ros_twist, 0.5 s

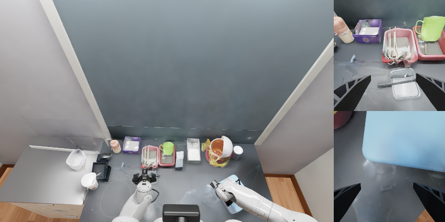R 271 -273 156, 18 -10 -98, -79 -61 -9, 89. L 386 203 150, 69 12 -72, 9 -99 -9, 89. Camera -61 47 1329, 65 2 -76, 3 -100 1

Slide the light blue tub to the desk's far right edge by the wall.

right_twist: {linear: {x: -0.004, y: -0.015, z: -0.032}, angular: {x: -0.07, y: -0.02, z: -0.07}}
right_gripper: {position: 0.089}
left_twist: {linear: {x: 0.000, y: 0.000, z: 0.000}, angular: {x: 0.00, y: 0.00, z: 0.00}}
left_gripper: {position: 0.090}
